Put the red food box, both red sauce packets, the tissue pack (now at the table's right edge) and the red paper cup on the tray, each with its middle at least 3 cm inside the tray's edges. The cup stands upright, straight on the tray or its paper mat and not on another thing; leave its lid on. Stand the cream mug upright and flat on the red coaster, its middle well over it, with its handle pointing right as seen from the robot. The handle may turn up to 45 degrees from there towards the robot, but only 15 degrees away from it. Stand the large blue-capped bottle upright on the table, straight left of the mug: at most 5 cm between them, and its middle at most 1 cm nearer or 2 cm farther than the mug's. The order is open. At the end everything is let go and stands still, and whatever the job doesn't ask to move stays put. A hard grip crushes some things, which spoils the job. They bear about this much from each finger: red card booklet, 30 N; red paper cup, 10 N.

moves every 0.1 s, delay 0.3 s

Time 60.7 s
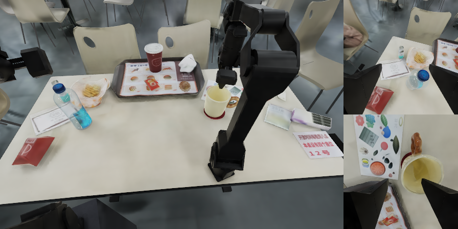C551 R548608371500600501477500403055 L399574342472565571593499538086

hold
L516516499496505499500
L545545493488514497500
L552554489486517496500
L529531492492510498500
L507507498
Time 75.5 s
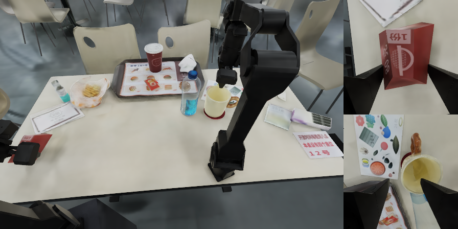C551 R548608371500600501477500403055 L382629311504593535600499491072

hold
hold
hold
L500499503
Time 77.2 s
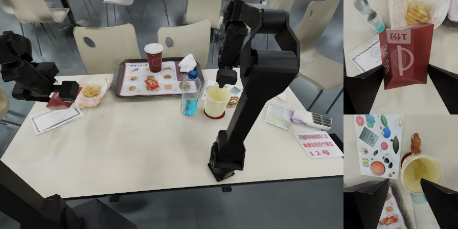C551 R548608371500600501477500403055 L409611358500596529600500499072

L561485525503497499500
L551487517503497499500
L539491511503498499500
L523495506
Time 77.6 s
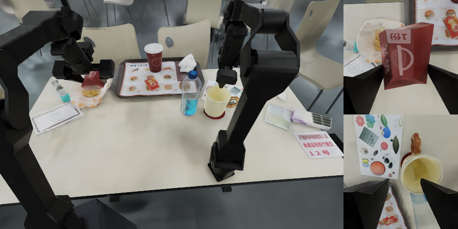C551 R548608371500600501477500403055 L432605371499595532600500502072

L509498503
hold
hold
hold
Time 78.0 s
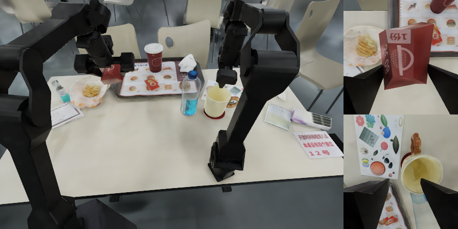C551 R548608371500600501477500403055 L446602375499594535600500505072

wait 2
L501507508
L505524525
L509547542
L510562550
L510562544501499500500
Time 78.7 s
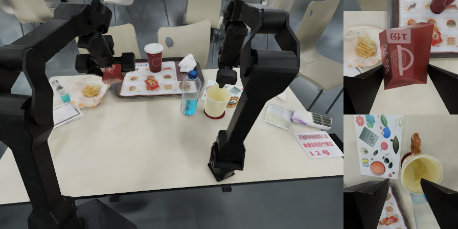C551 R548608371500600501477500403055 L447604377499594535600500505072

L508543528
L503519512
L501503503
L500498500
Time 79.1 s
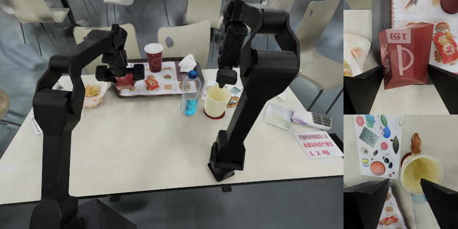C551 R548608371500600501477500403055 L451629394498594534600500505072

hold
hold
hold
hold
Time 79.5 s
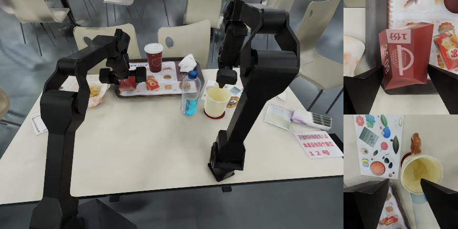C551 R548608371500600501477500403055 L451630395498594535600500505072

L500503501
L500509500
L500510500
L500510500
L500506500
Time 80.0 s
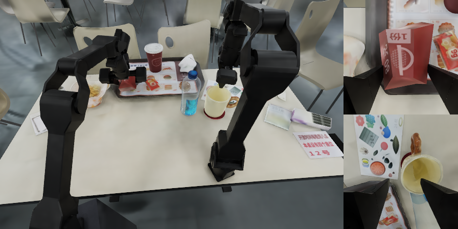C551 R548608371500600501477500403055 L451631395498594535600500505072

L500505500
L500503500499500500514
L500502500499500500514
L500502500500500500509
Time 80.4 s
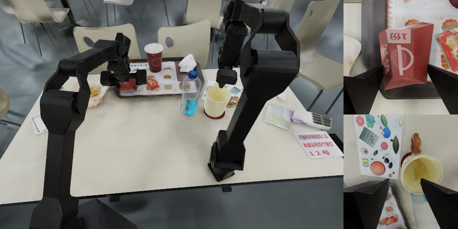C551 R548608371500600501477500403055 L451634395498594535600500505072

hold
L500499495
L501496491
L500497492
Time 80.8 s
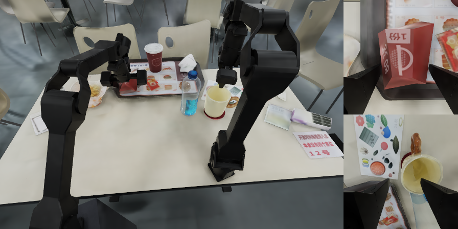C551 R548608371500600501477500403055 L451634395498594535600500505085

L500496494
L500493494
L501490495
L500490495
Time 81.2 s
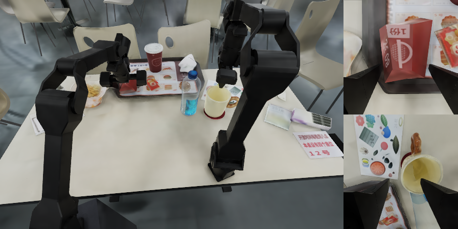C551 R548608371500600501477500403055 L451633392498594535600500505085

L500489495
L500487495
L500488495
L500488496
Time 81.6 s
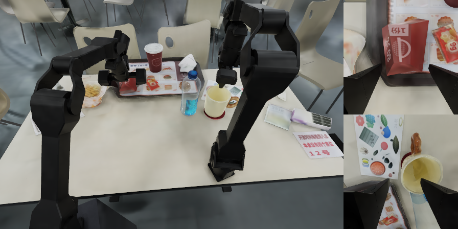C551 R548608371500600501477500403055 L451629391498594535600500505085

L500493498
L499498499
hold
hold
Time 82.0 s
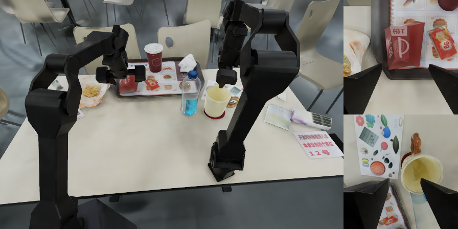C551 R548608371500600501477500403055 L452624389498594535600500505085

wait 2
R504499503500501500500
R513499510499506499500
R526499520499512497500
R539501526498517496500
R551503529497520496500
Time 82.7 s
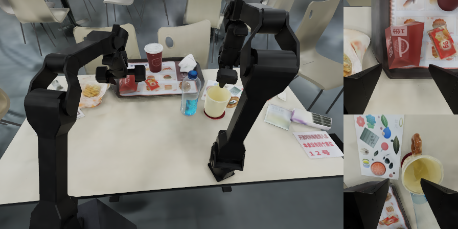C551 R549608372500600500476500403055 L452624389498594535600500505085

R560507528497523495500
R566510525498524495500
R568514517497524495500
R564516510497521496500
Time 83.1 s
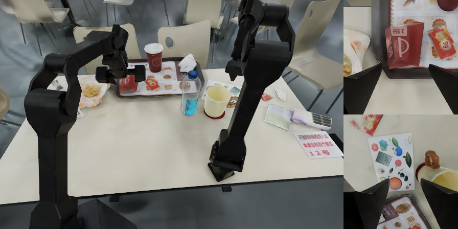C551 R566609382504600496454499411055 L452624389498594535600500505085

R556517505497518496500
R543514502498514497500
R527508500499509498500
R510503499499504499500
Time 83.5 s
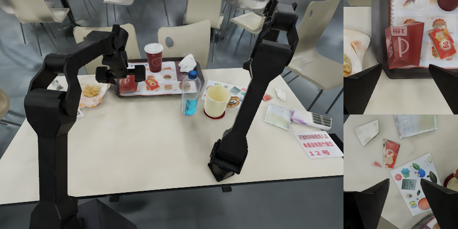C551 R592615388509599490428499430055 L452624389498594535600500505085

hold
hold
hold
hold
